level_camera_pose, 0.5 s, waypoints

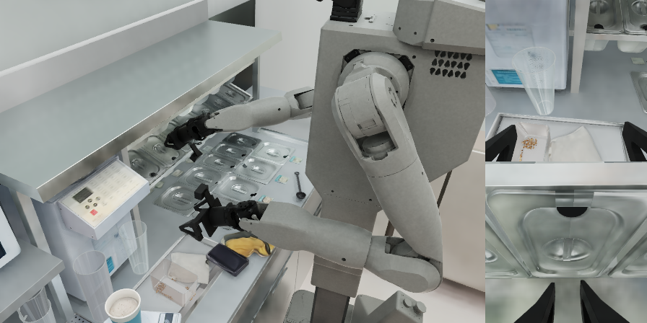R -278 797 1291, -72 58 39, -48 0 -88, 22. L -157 825 904, -84 39 37, 40 -1 92, 89. Camera 1061, 0 56 83, 100 0 0
R430699573428558539452500412022 L461706476416539537540499592089

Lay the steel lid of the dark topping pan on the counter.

R424709576431559542448500414020
